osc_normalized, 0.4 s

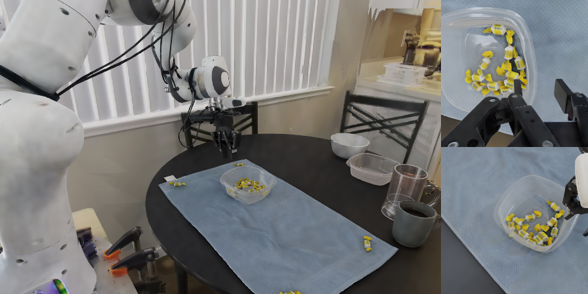R 598 258 114, 3 -25 -97, -13 96 -25, 42. Camera 25 -525 572, 52 76 -40, 83 -56 0

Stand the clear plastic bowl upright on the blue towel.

[-0.022, -0.012, -0.147, -0.006, 0.002, 0.045, 0.06]
